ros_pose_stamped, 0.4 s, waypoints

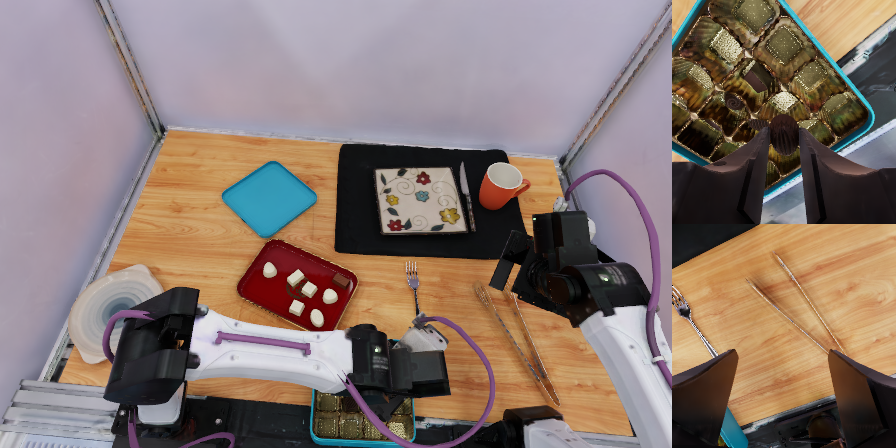R 234 -305 190, 55 -23 -80, -36 -93 2, 84. L 58 -62 92, 26 -25 -93, -67 -74 2, 27. Camera -110 20 847, 56 2 -83, 8 -100 3
right_pose: {position: {x: 0.2344, y: -0.3055, z: 0.1904}, orientation: {x: 0.934, y: -0.173, z: 0.306, w: 0.066}}
right_gripper: {position: 0.0844}
left_pose: {position: {x: 0.0582, y: -0.0624, z: 0.0915}, orientation: {x: 0.918, y: -0.351, z: 0.169, w: 0.074}}
left_gripper: {position: 0.0268}

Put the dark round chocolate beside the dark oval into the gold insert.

right_pose: {position: {x: 0.2346, y: -0.3056, z: 0.1906}, orientation: {x: 0.934, y: -0.173, z: 0.306, w: 0.066}}
left_pose: {position: {x: 0.0585, y: -0.0617, z: 0.0576}, orientation: {x: 0.918, y: -0.353, z: 0.165, w: 0.068}}
left_gripper: {position: 0.0145}
